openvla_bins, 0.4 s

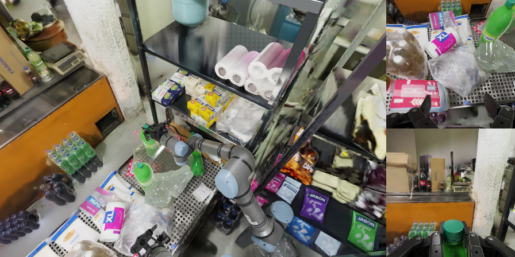R -296 -9 1259, -77 -41 49, 63 -63 47, 32. L -174 468 802, -38 26 89, 66 -60 46, 88. Camera 1341, 0 -59 -81

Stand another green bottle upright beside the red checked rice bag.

128 128 128 128 128 128 1 128 128 128 128 128 128 255
